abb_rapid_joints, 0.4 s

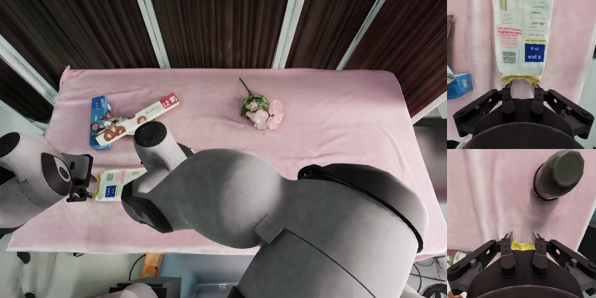R joints 50 22 -1 -127 10 152 81, 371 176 65, -2 9 -100, -100 -7 1, 45. L joints 23 6 5 -154 -9 158 77, 354 439 53, -1 -6 -100, -100 -8 1, 45. Camera 136 -18 855, 41 2 -91, 1 -100 -2
T_ROB_R: MoveAbsJ [49.8,22.1,-1.4,-126.7,9.7,151.7,80.9], vmax, fine, tool0;
T_ROB_R: g_MoveTo 44.7;
T_ROB_L: MoveAbsJ [23.4,5.9,4.9,-154.1,-8.8,157.7,76.9], vmax, fine, tool0;
T_ROB_L: g_MoveTo 44.5;

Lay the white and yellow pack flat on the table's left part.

T_ROB_R: MoveAbsJ [56.2,26.7,-1.3,-120.3,7.6,150.6,89.4], vmax, fine, tool0;
T_ROB_R: g_MoveTo 45.0;
T_ROB_L: MoveAbsJ [27.3,4.3,6.8,-155.3,-11.7,156.6,85.9], vmax, fine, tool0;
T_ROB_L: g_MoveTo 45.0;
